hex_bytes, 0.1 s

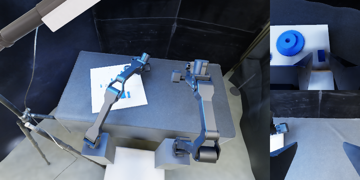R 296 667 502, 5 64 76, 100 2 -8, 86. L 25 918 739, -11 80 59, 99 1 16, 29. Camera 952, 1 86 51, 100 -2 0

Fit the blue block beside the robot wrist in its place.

8008008008008008000008007FB8028057FE7F6A94
